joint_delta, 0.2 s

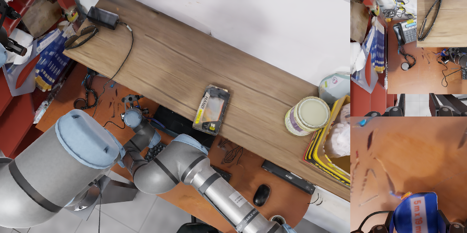R joints -18 -195 -45 -13 80 30, 413 384 70, 26 22 -94, 65 -76 0, 58. L joints -18 -80 -118 -69 81 72, 295 643 781, 18 0 -98, 0 -100 0, 35. Camera 131 -1 1724, 21 11 -97, 47 -88 0

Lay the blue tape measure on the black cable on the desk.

R515478544475496514460 L500500500500500500501
